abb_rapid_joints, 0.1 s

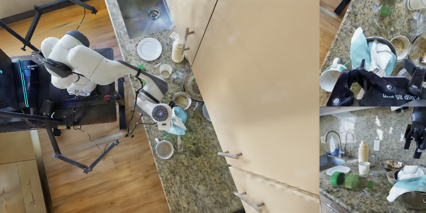R joints -18 17 -18 -101 18 116 5, 552 -316 243, 11 16 -98, 74 65 19, 90. Camera 505 -485 1372, 1 18 -98, 99 -12 -1
MoveAbsJ [-17.5,16.7,-18.1,-101.4,18.4,116.4,5.0], vmax, fine, tool0;
g_MoveTo 90.4;

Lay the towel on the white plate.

MoveAbsJ [-19.1,21.0,-18.2,-95.6,21.0,116.8,6.2], vmax, fine, tool0;
